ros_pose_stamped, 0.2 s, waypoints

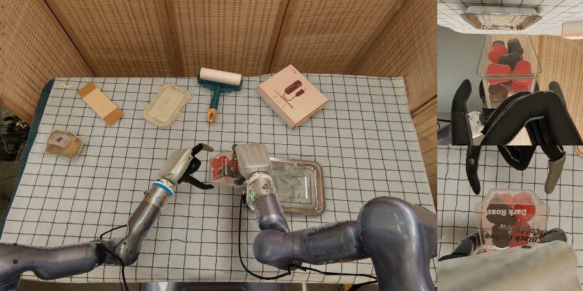R 443 -59 135, -2 39 -92, 100 4 0, 68, tips -2 86 131, -8 142 144, -23 81 103, -33 82 79, -50 83 72. L 443 19 129, 5 -97 -22, 100 5 -1, 96, tips 23 68 139, 31 151 143, 35 78 87, 45 82 71, 57 84 57. Camera 223 -8 857, 37 0 -93, 3 -100 1
right_pose: {position: {x: 0.4432, y: -0.0593, z: 0.1352}, orientation: {x: -0.680, y: -0.705, z: -0.138, w: 0.144}}
right_gripper: {position: 0.0682}
right_thumb: {thumb_x: -0.0019, thumb_y: 0.0859, thumb_z: 0.1306}
right_index: {index_x: -0.0078, index_y: 0.1422, index_z: 0.1441}
right_middle: {middle_x: -0.0232, middle_y: 0.0808, middle_z: 0.1032}
right_ring: {ring_x: -0.0331, ring_y: 0.0824, ring_z: 0.0790}
right_little: {little_x: -0.0500, little_y: 0.0833, little_z: 0.0717}
left_pose: {position: {x: 0.4433, y: 0.0191, z: 0.1293}, orientation: {x: 0.537, y: 0.570, z: -0.431, w: 0.450}}
left_gripper: {position: 0.0962}
left_thumb: {thumb_x: 0.0228, thumb_y: 0.0678, thumb_z: 0.1394}
left_index: {index_x: 0.0314, index_y: 0.1514, index_z: 0.1433}
left_middle: {middle_x: 0.0351, middle_y: 0.0780, middle_z: 0.0871}
left_ring: {ring_x: 0.0446, ring_y: 0.0824, ring_z: 0.0707}
left_little: {little_x: 0.0568, little_y: 0.0844, little_z: 0.0570}

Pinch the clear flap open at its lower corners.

right_pose: {position: {x: 0.4433, y: -0.0591, z: 0.1355}, orientation: {x: -0.680, y: -0.706, z: -0.139, w: 0.143}}
right_gripper: {position: 0.0223}
right_thumb: {thumb_x: -0.0019, thumb_y: 0.0854, thumb_z: 0.1310}
left_pose: {position: {x: 0.4432, y: 0.0189, z: 0.1290}, orientation: {x: 0.537, y: 0.570, z: -0.430, w: 0.450}}
left_gripper: {position: 0.0512}
left_thumb: {thumb_x: 0.0202, thumb_y: 0.0815, thumb_z: 0.1309}
left_index: {index_x: 0.0353, index_y: 0.1366, index_z: 0.1438}
